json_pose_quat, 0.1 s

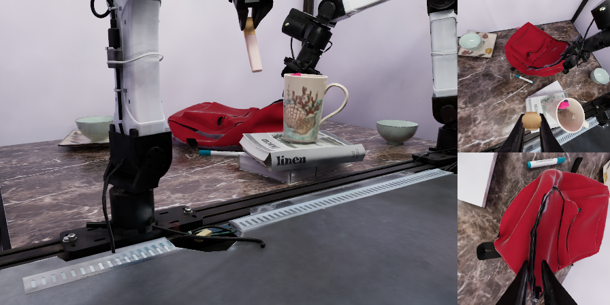R 337 -162 139, 26 34 -90, 78 47 40, 21. L 176 83 316, 59 -28 -76, -32 -94 10, 22. Camera -552 563 269, 83 -49 -25, -51 -86 -1
{"right": {"position": [0.337, -0.162, 0.139], "rotation": [0.035, 0.465, 0.858, 0.216], "gripper": 0.021}, "left": {"position": [0.176, 0.083, 0.316], "rotation": [0.103, 0.927, -0.138, 0.332], "gripper": 0.022}}

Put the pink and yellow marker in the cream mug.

{"right": {"position": [0.322, -0.200, 0.139], "rotation": [0.041, 0.461, 0.868, 0.182], "gripper": 0.000}, "left": {"position": [0.168, 0.053, 0.351], "rotation": [0.127, 0.899, -0.098, 0.408], "gripper": 0.018}}
